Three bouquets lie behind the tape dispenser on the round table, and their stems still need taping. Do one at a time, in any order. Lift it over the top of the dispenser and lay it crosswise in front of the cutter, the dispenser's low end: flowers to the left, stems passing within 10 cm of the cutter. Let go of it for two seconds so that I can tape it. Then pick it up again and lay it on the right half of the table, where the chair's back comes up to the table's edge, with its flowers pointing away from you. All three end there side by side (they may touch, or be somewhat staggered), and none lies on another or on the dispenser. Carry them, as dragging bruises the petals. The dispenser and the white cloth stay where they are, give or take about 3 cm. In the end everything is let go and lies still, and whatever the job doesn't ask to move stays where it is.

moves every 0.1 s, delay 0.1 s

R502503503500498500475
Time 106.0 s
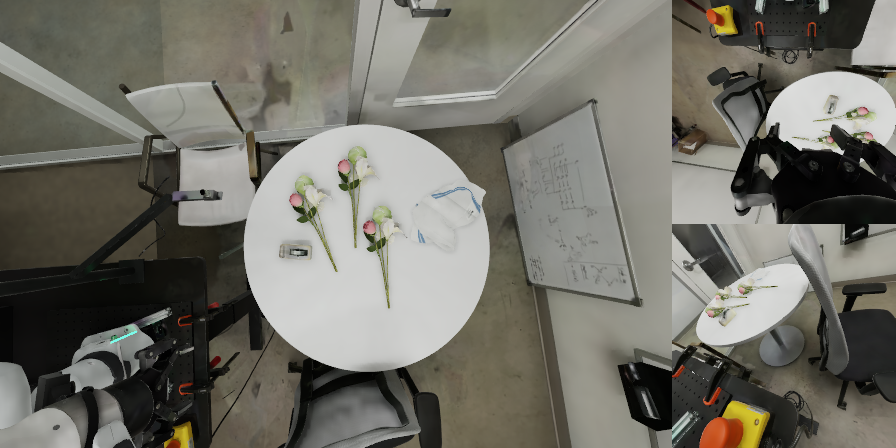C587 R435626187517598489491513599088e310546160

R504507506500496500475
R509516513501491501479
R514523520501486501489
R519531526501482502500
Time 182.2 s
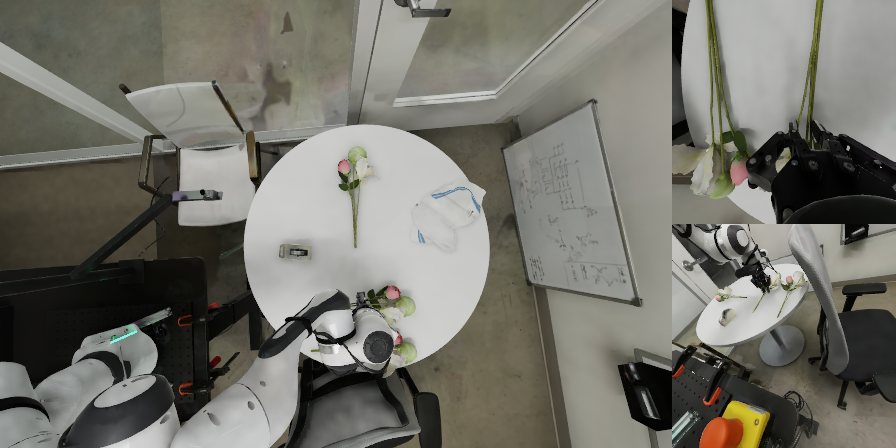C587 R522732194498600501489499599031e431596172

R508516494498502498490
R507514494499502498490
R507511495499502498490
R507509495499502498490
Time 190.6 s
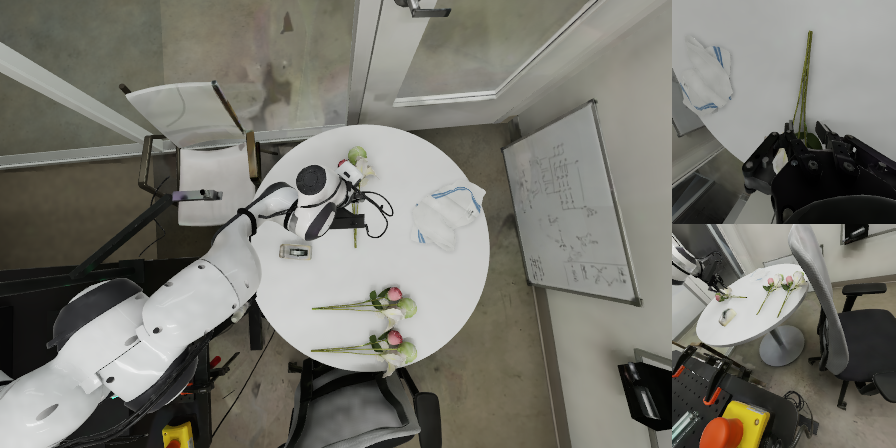C587 R514721283531595502405531496045e420608207

R510523502
R512527502
R512525502
R511522503
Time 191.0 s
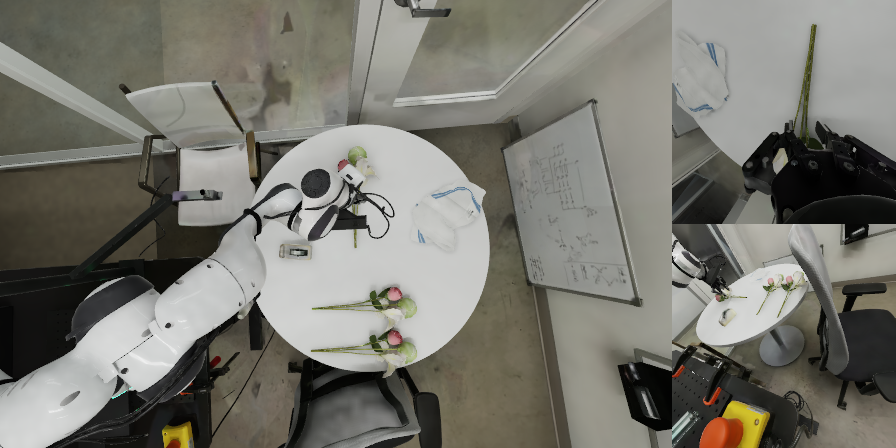C587 R516726283530595503405530496045e420614208

R508515503
R506513503
R504511502
R503510501
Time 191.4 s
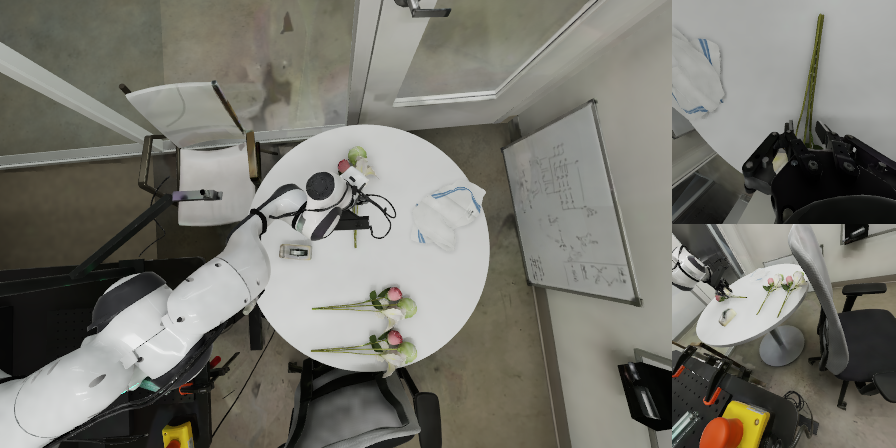C587 R518732284531595503405531496045e420622208

R502510500
R501509500
R500508500
R499507499
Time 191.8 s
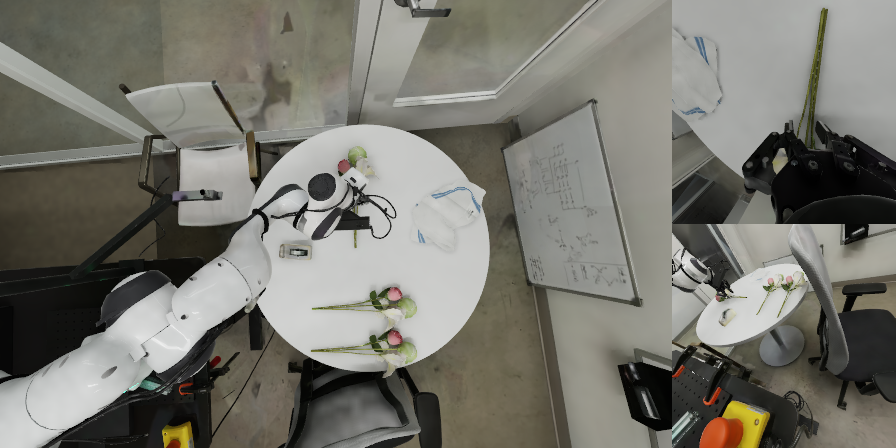C587 R519734284531595503405531496045e419627208

R499505499
R498504498
R498503499
R498502499
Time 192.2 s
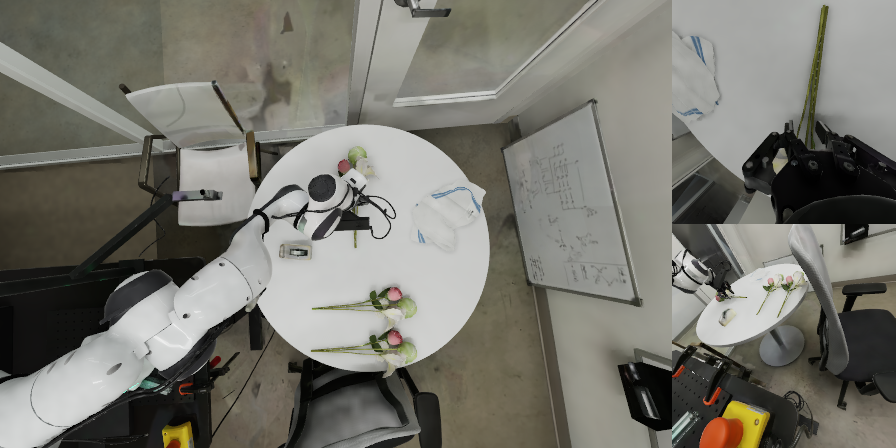C587 R519736284531595503405531496045e419628208

R498501499
R498501499
hold
hold
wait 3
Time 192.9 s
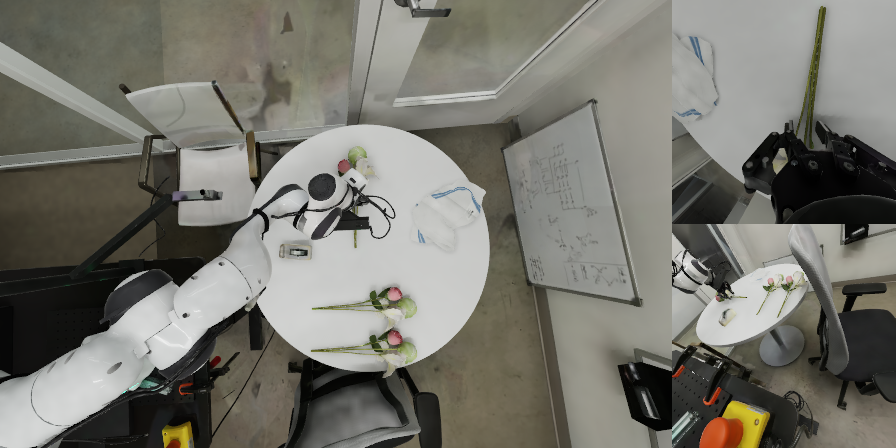C587 R518736283530595502405530496045e418629208

hold
hold
hold
hold
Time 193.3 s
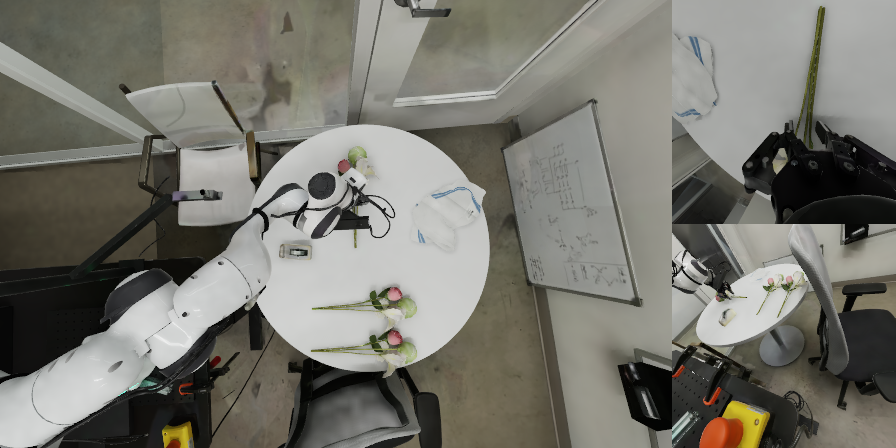C587 R518736283530595502405530496045e418629209

hold
R501500500499501499460
R501500500499501499460
R501500500500501499460
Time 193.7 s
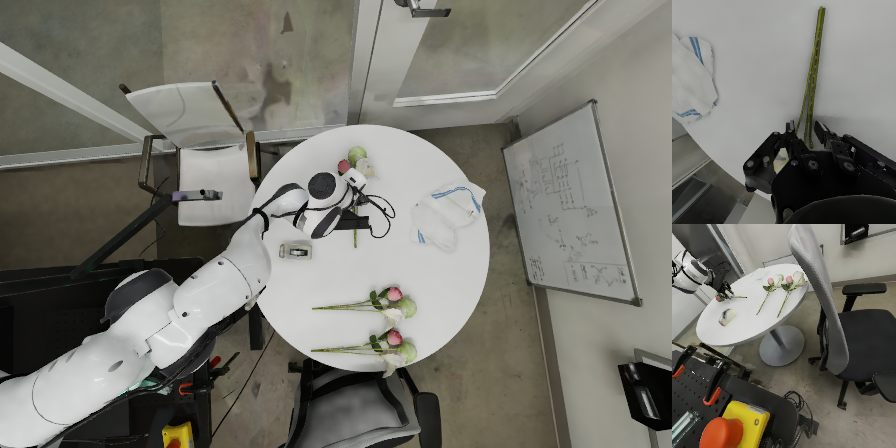C587 R518736283530595502405530496036e418629209

R500500500500501500469
R500500500500501500470
R500500500500501500471
R500500500500501500471
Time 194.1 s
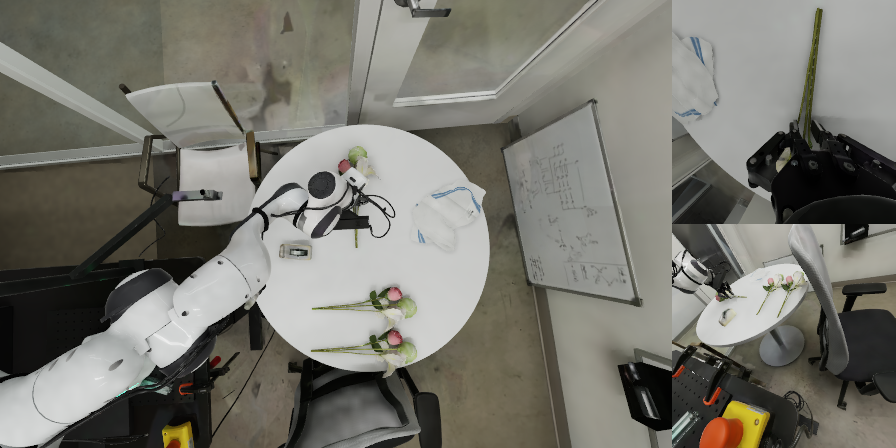C587 R519736283531595501405531496029e418630209

hold
hold
hold
hold
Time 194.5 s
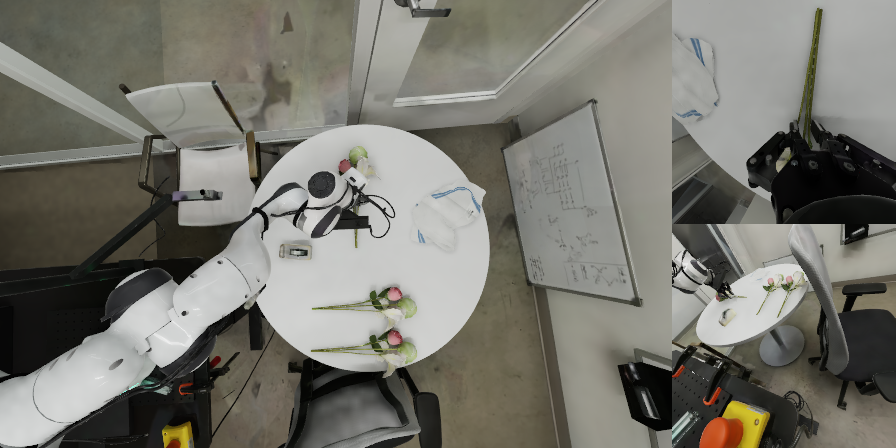C587 R519736283531595501405531496029e418629209

R499495499
R499490499
R498482498
R497475497
R496477497
R495482496
R494489495
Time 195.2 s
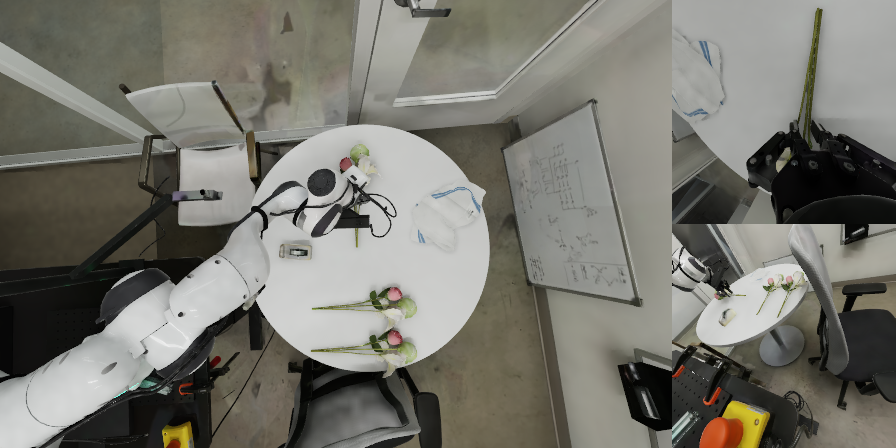C587 R519731284531595501405531497029e418626209

R494493494
R495495495
R496494495
R495496496
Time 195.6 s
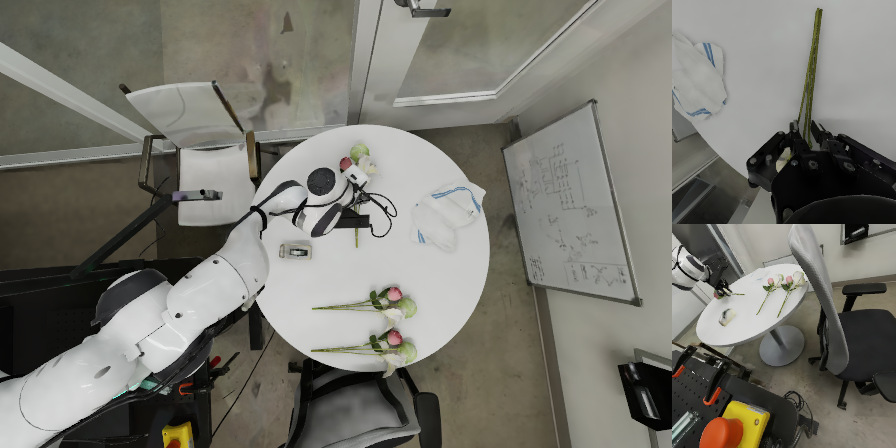C587 R519730284532595501405532498029e419624209

R491502495
R488510495499498502490
R486515496498498502490
R489514497
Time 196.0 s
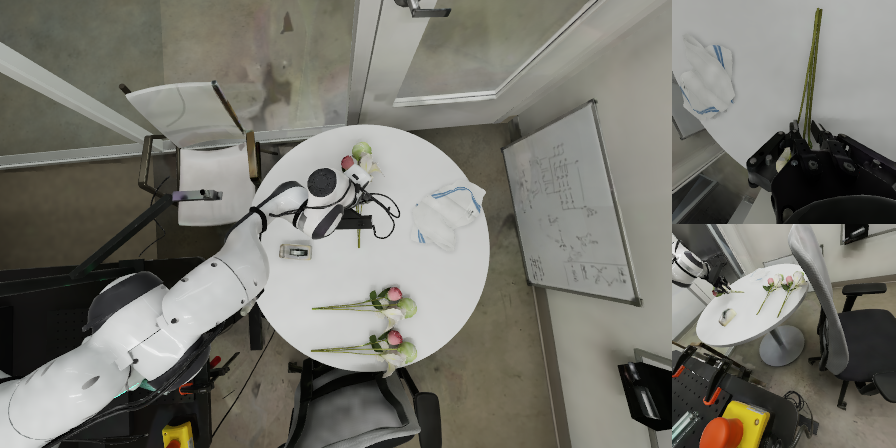C587 R520727283532595502405532497029e420620208

R494509499
R499503501
R502499502
R503498502
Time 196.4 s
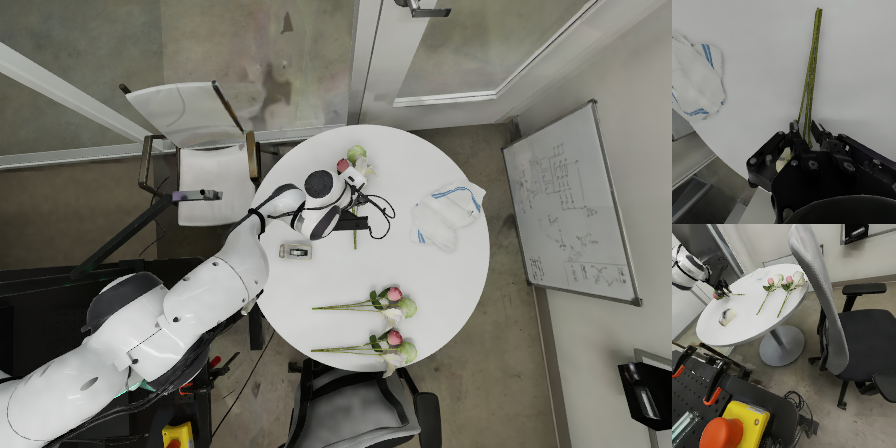C587 R517730282530595501405530496029e420619208

R502498502
R502499502
R502500501
R502500501
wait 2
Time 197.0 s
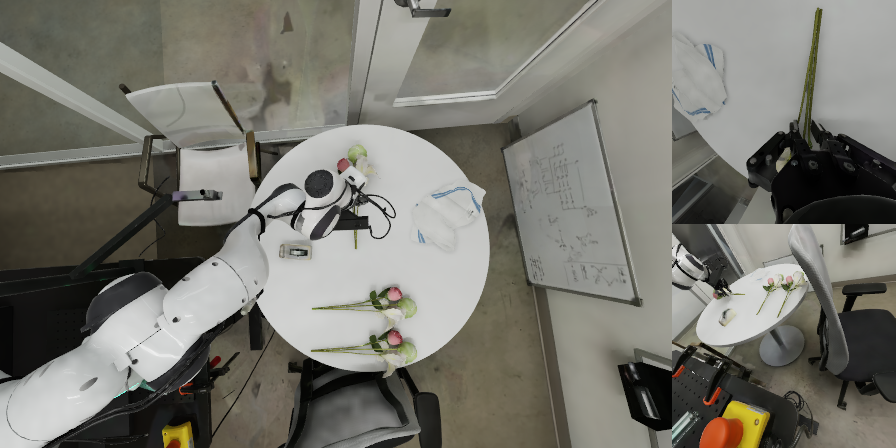C587 R518729282531595501405531496029e420619208

hold
R500502501
R500502501
R500497500
R499491500
R498476500
R497461499
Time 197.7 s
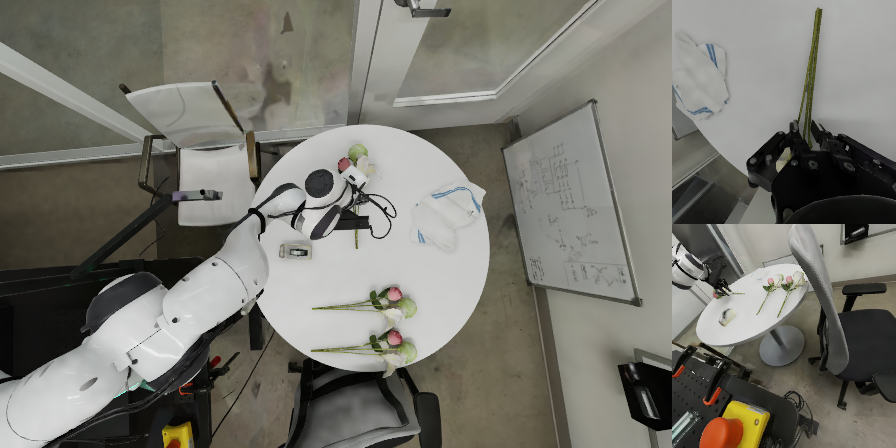C587 R518728283531595501405531496029e420618208

R489451491
R478446482499501503490
R465457470499501504490
R455469462499501504490
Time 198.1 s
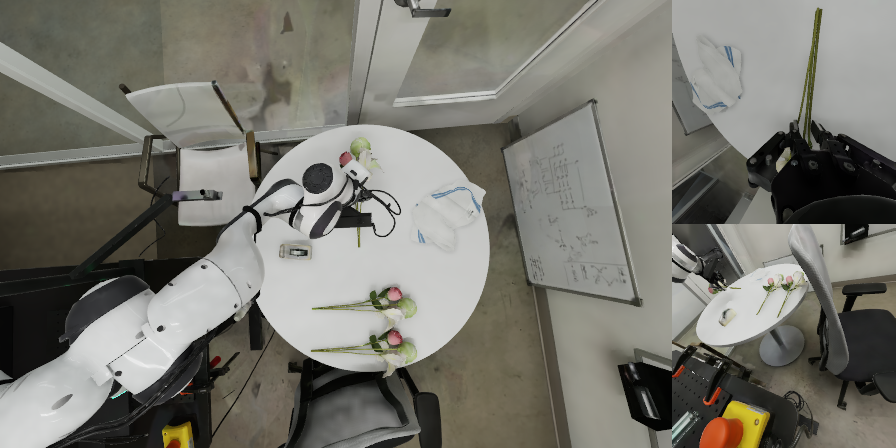C587 R519717284533594502406533496029e420609207

R451480459499501504490
R446488456499501504490
R445491454499501504490
R446491453499501504490
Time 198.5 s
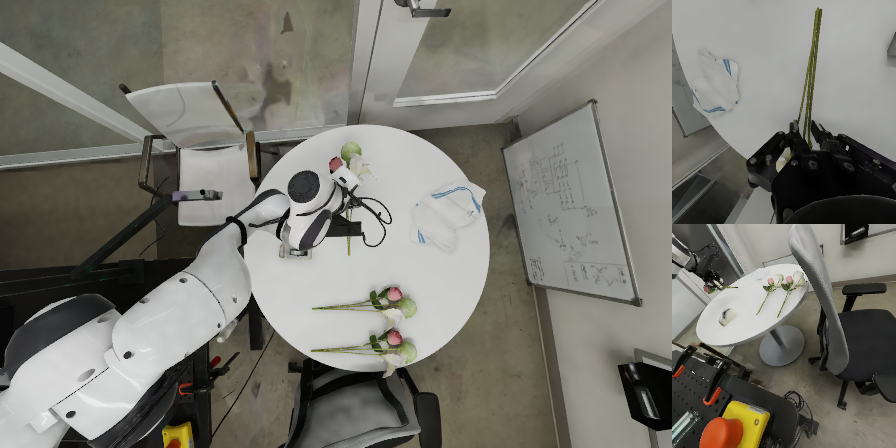C587 R509712277530595502405530497029e419592203

R457490460499501503490
R458489460
R458488460500502502490
R454489457
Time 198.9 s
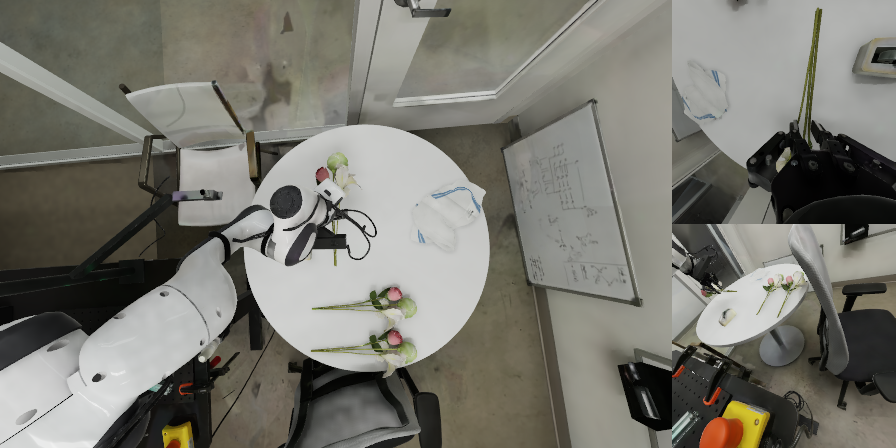C587 R499712268527596501404527497029e417582199

R462489464
R461488463
R460488462500502501490
R456488458
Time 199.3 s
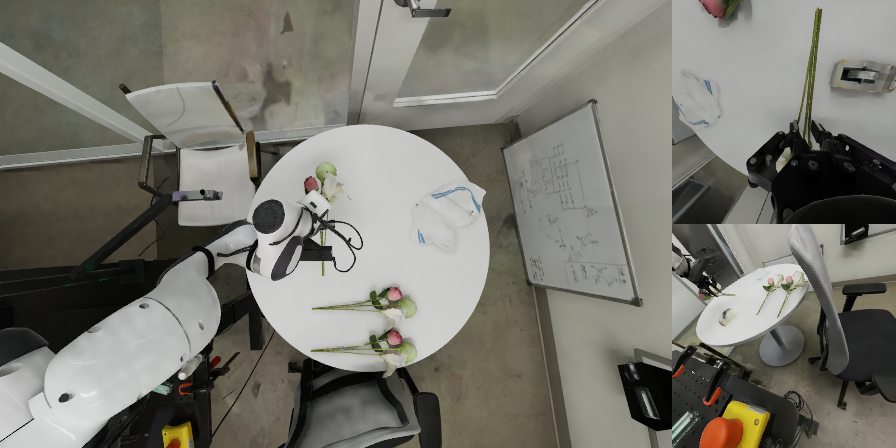C587 R489711260526597501404526497029e413574197

R464488465500502501490
R462488465500502502490
R460487465
R456488462
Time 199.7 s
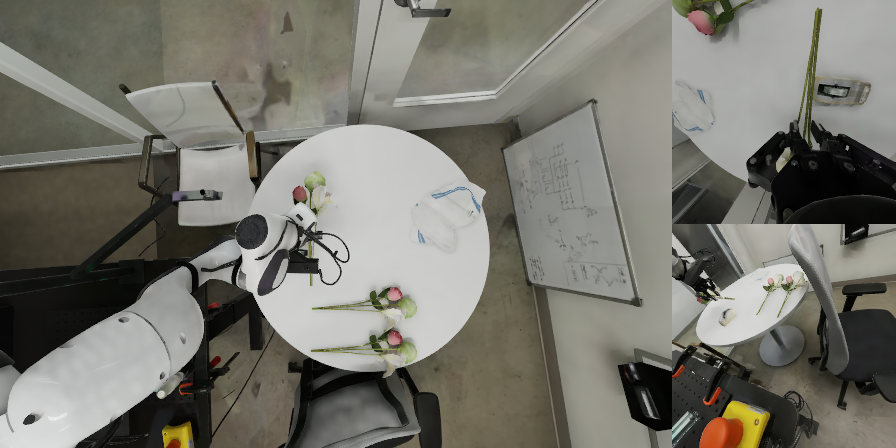C587 R480711252524597500403524498029e410567194

R464488468
R461489470501502501490
R457489473
R452490473501502501490
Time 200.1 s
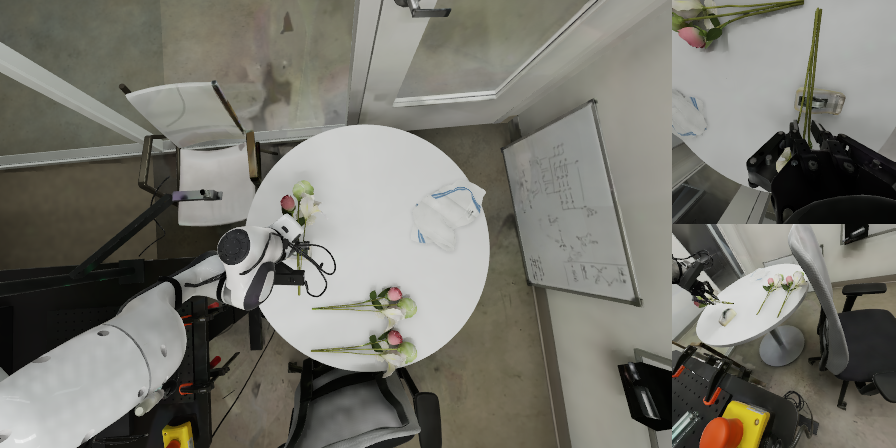C587 R471711245523597500403523498029e406562192

R447491475500502502490
R445491479
R445491481
R459491485501502500490
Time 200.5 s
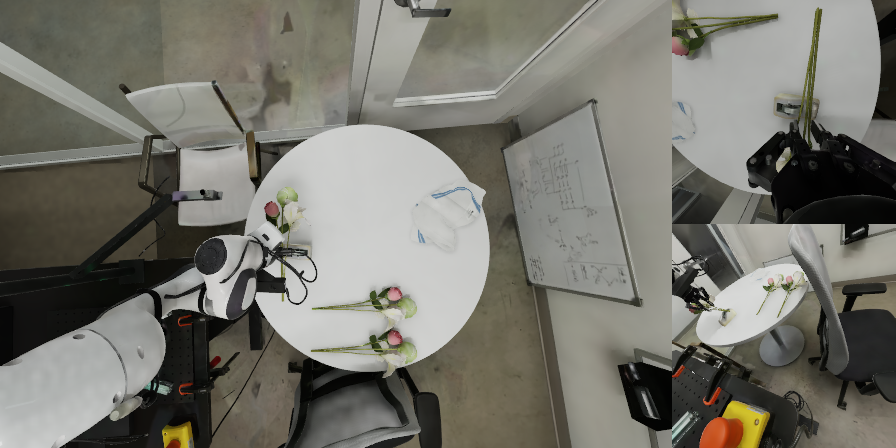C587 R457712240521598499402521498029e401558193

R460495486501503501490
R459500487501503501490
R461502487501503501490
R464513489
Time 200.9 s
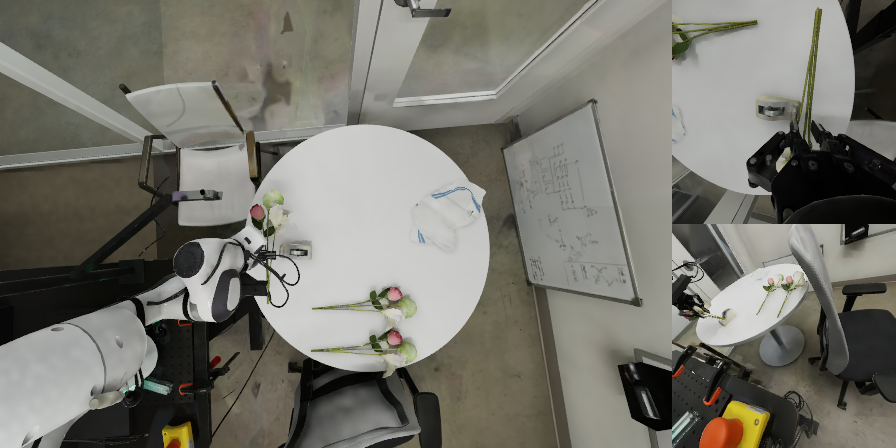C587 R445713238520598499402520499029e397556196

R469522490
R479521492
R487527494
R495529496
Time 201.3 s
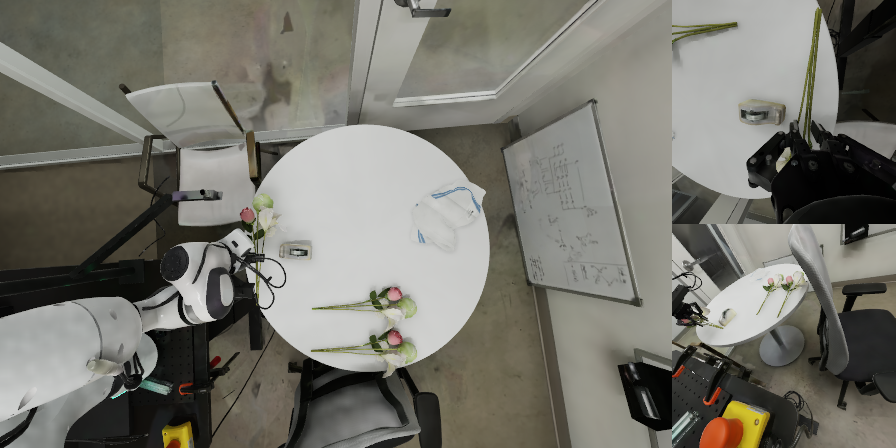C587 R436718236520598499402520499029e393558203

R501529498
R503523499
R504520500
R504517500
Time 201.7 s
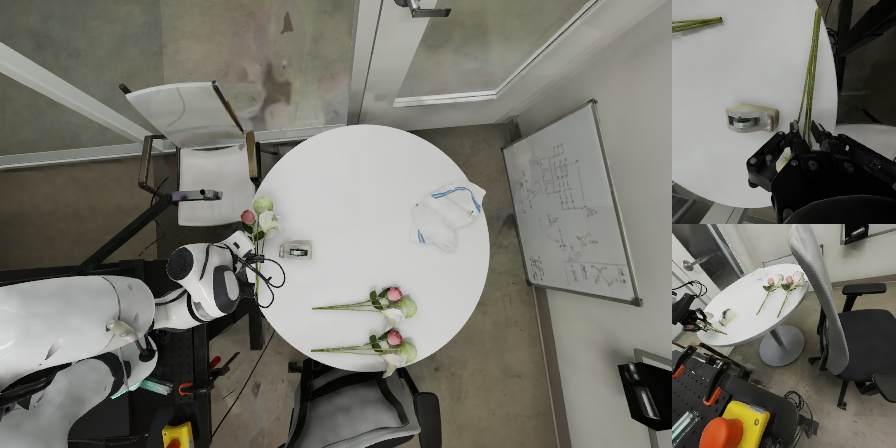C587 R435727235519598499402519500029e392566213

R504514500
R504512499
R504509499
R504508499
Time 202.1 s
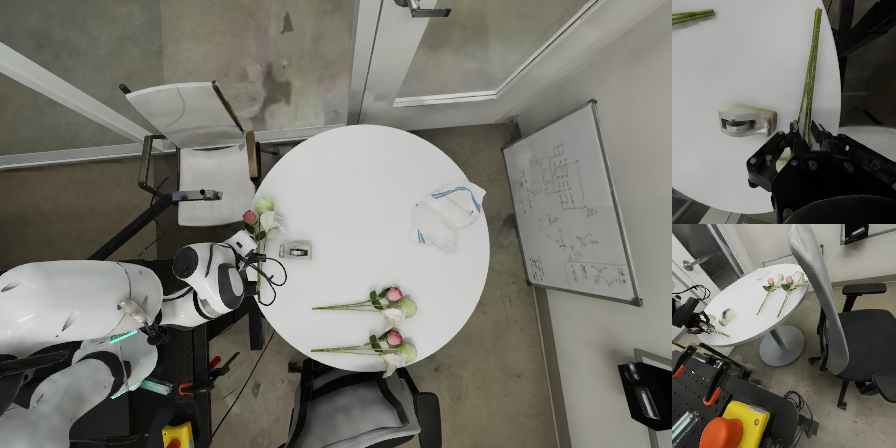C587 R435730235519598499402519499029e391570218

R504508500
R503508500
R503507500
R503505500
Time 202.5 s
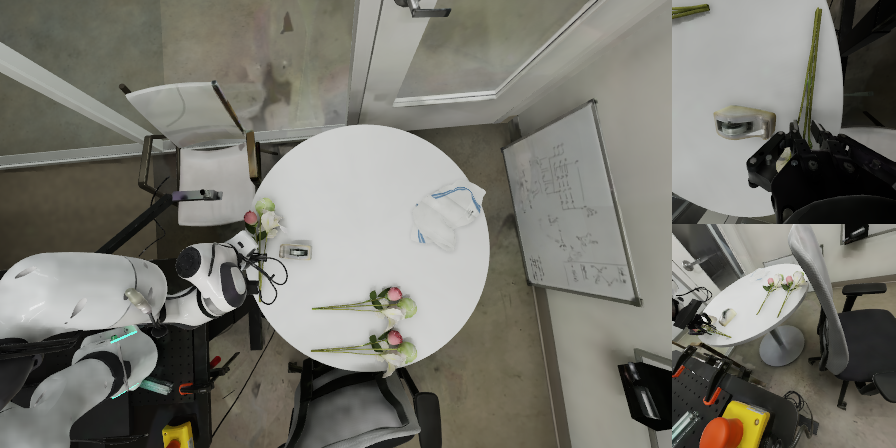C587 R435733235519598499402519499029e390573221

R504502500502502500490
R504500500502503500490
R505499499502503500490
R504498499502503500490
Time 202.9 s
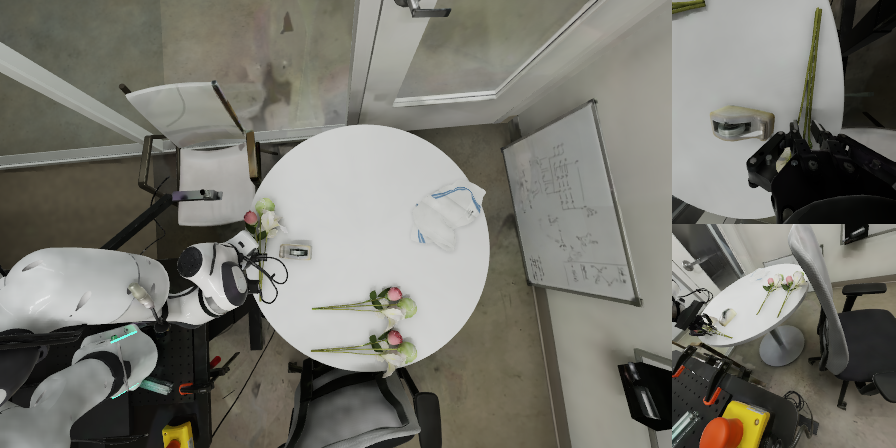C587 R435734235519598499402519499029e390575222

R503499499
R501500498
hold
hold
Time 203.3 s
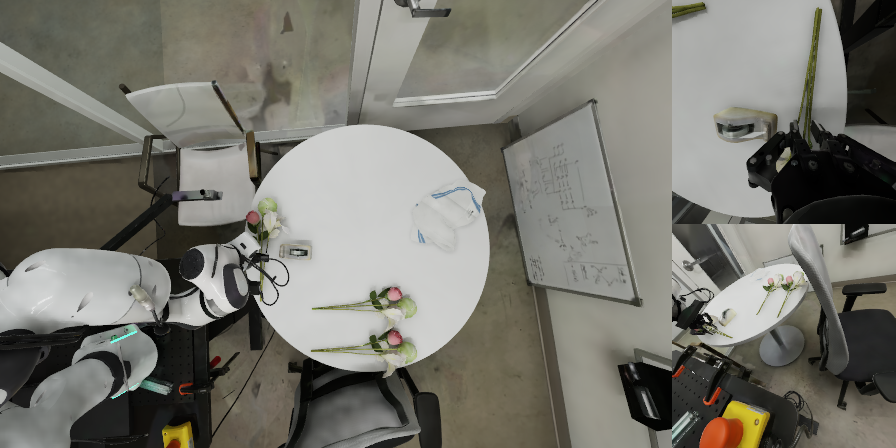C587 R436734235519598500402519501029e390575222

hold
hold
hold
hold
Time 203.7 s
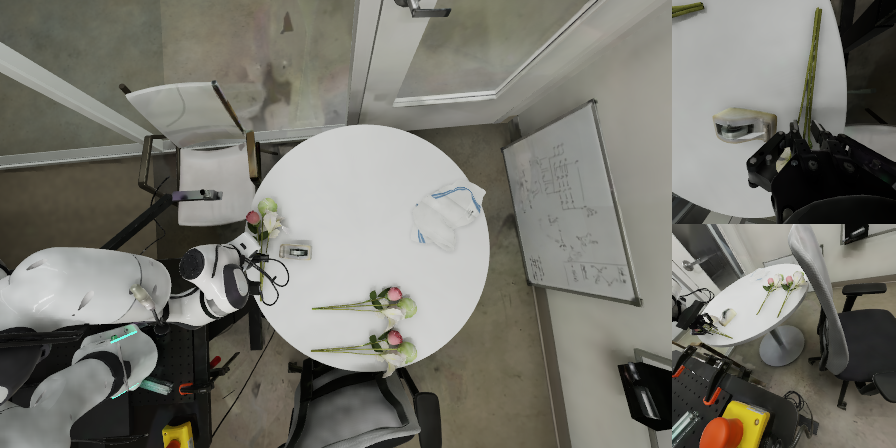C587 R436734235519598500402519501029e390575222

hold
hold
hold
hold
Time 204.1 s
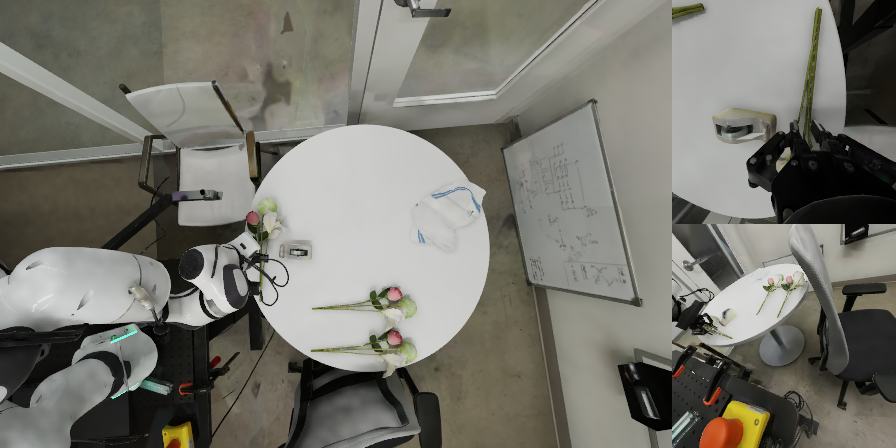C587 R436734235519598500402519501029e390575222

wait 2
R500498501500499500530
R500498501500499500530
R500497501500500500530
R500496501500500500521
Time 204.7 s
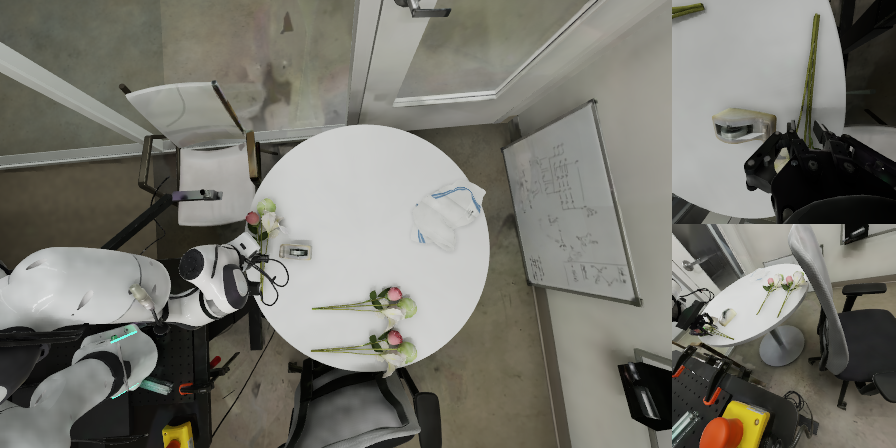C587 R436734235519598500402519501042e390575222

R500489501500500500512
R500482501
R498482502500500504500
R501479503499500505500e543464431
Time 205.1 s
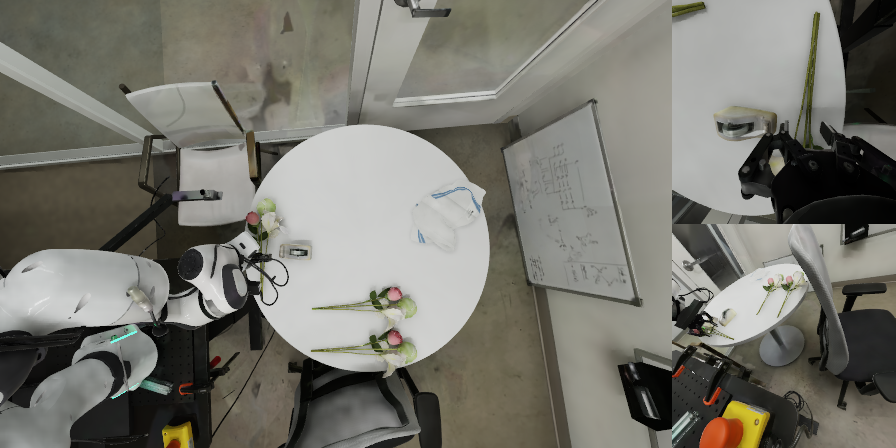C587 R435733236518598500402518501059e391574219

R504474505500500509500e551464413
R509469508501500513500
R508469508500501516500
R503477505500500512500
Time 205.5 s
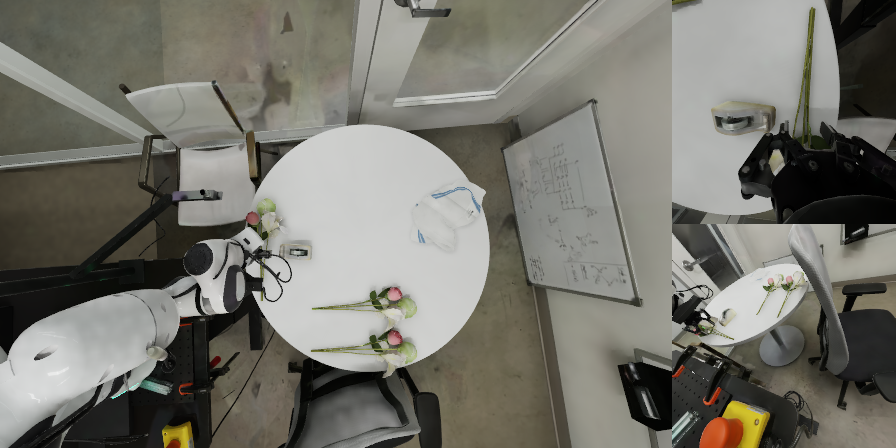C587 R436729239509600500400508502059e404567201

R499486503500499507500
R496493501499499503500
R495497501
R497497501
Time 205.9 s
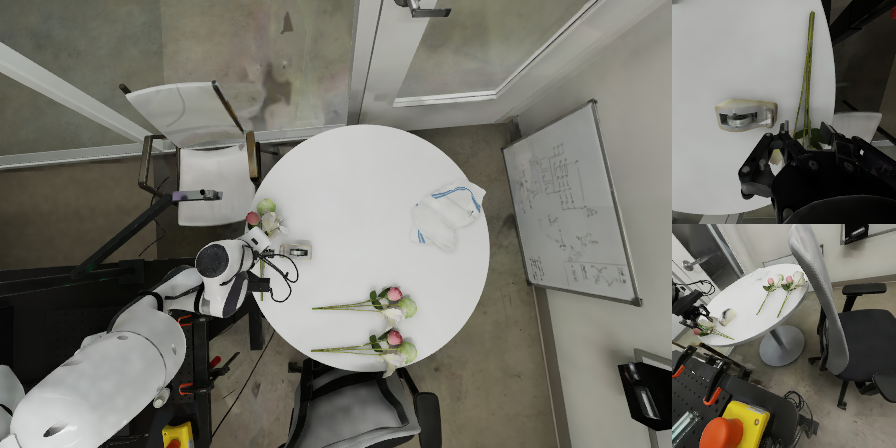C587 R436725240501600502400501502059e410564188

R500496500
R502496500
R504496499
R505497499
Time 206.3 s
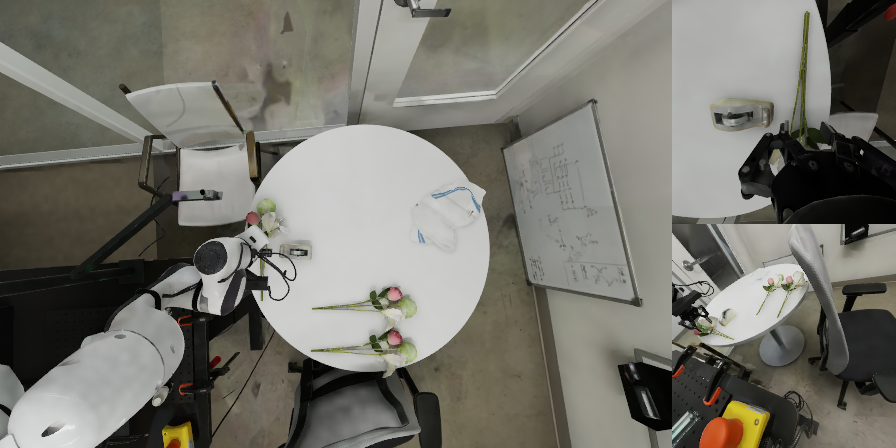C587 R435725240500600500400500502059e410564188

R504498500
R502499501
hold
hold
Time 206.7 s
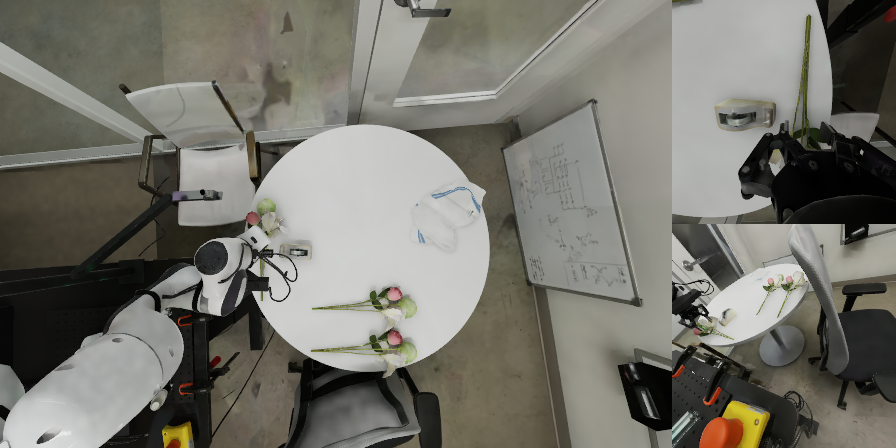C587 R436724240500600500400500502059e410564188

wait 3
R500509502500499500500
R500517503500498500500
R500524503
R501529503
R501530504
R502528505
R501524505
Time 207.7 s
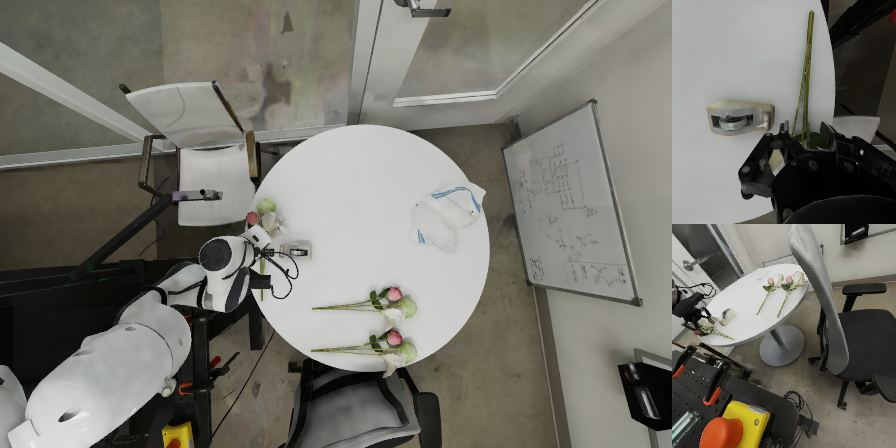C587 R436729239499600498400499500059e412567190

R501522505
R500520504
R500517504
R498516503
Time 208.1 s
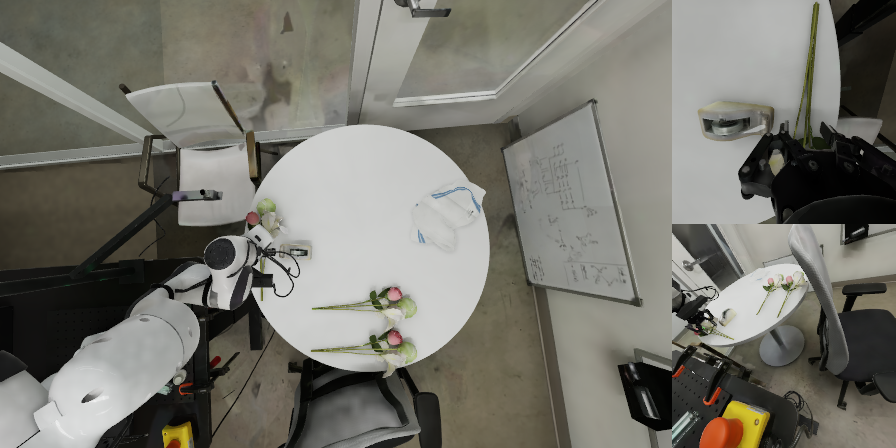C587 R436733239499600498400499499059e413570193

R497516502
R498514502
R498512503
R499510504
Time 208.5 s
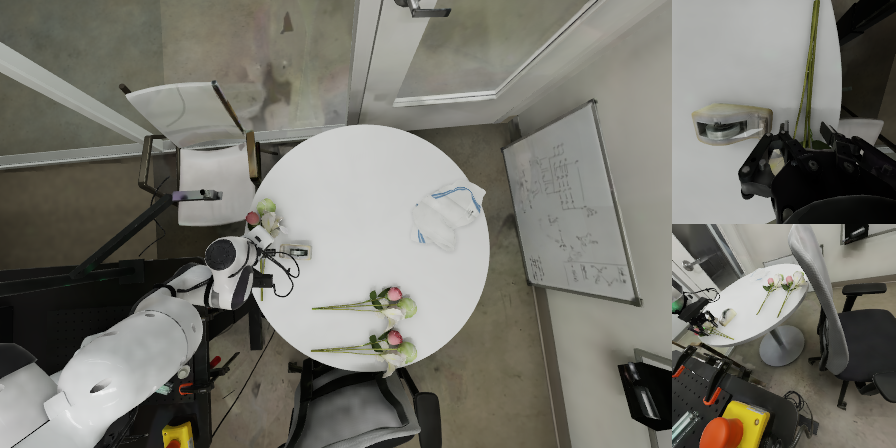C587 R435735239499600498400499499059e413572194

R500509504
R500508504
R500508504
R499508503
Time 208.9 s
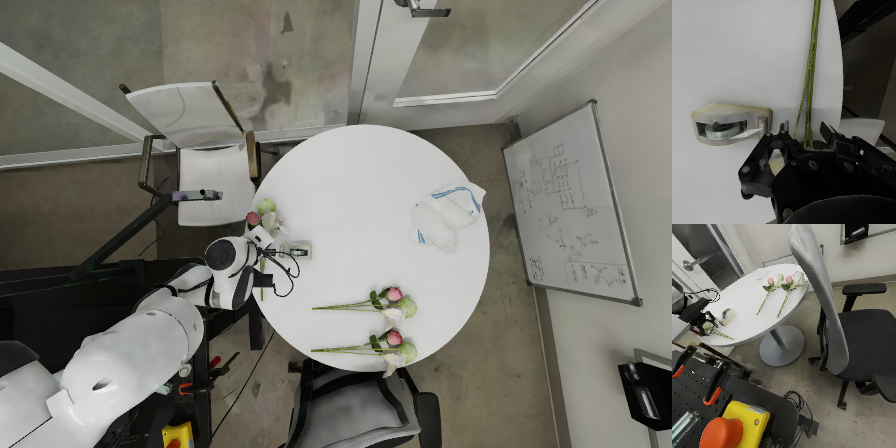C587 R436735239500600499400500500059e414572194

R499506502
R500504501
R501501501
hold
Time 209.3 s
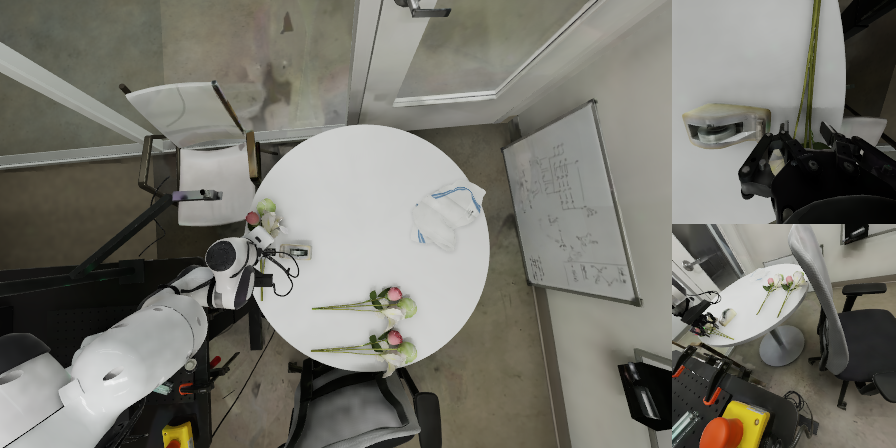C587 R435737240500600500400500500059e414574196

R500498500
R500498499
R499498499
R499498499
R499498499
R499498499
R499498499
R499498499
R499498499500500500460
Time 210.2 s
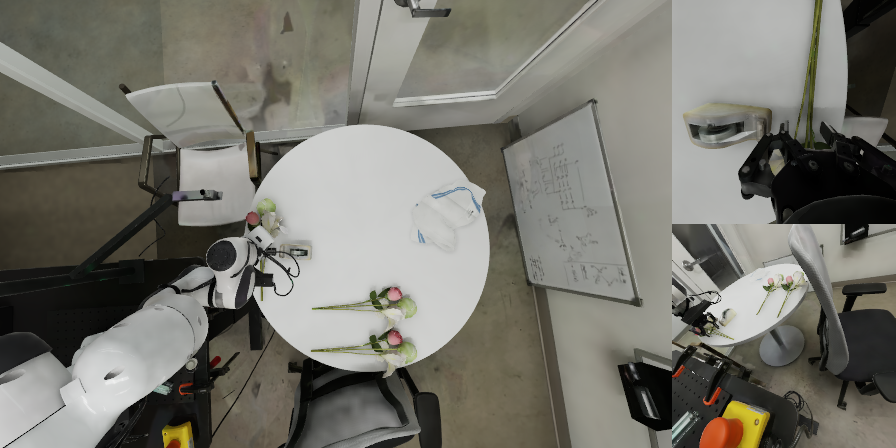C587 R435737240500600500400500500059e414574196

R499498499500500500460
R499498499500500500460
R499498499500500500460
R499498499500500500465
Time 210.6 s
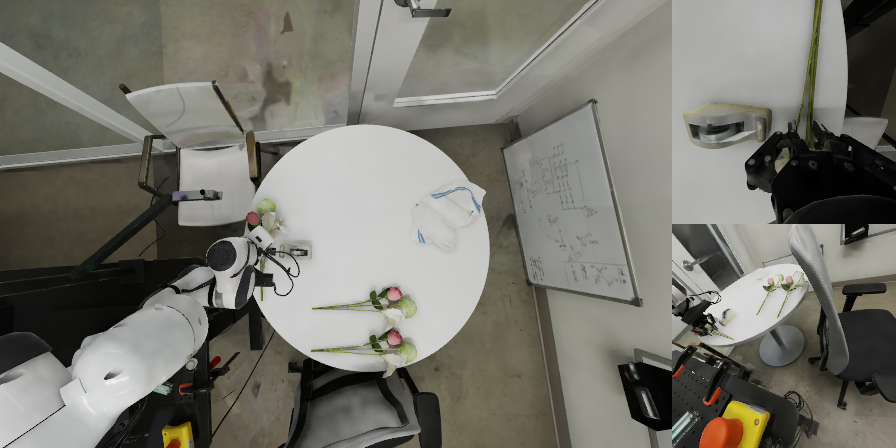C587 R435737240500600500400500500032e414574196

R499498499500500500468
R499498499500500500468
R500498499500500500468
hold
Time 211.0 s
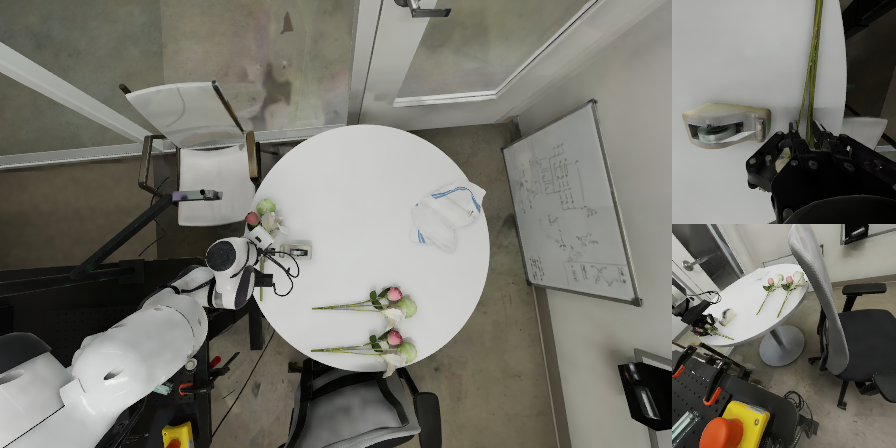C587 R435737240500600500400500500031e414574196

hold
hold
hold
R499494499
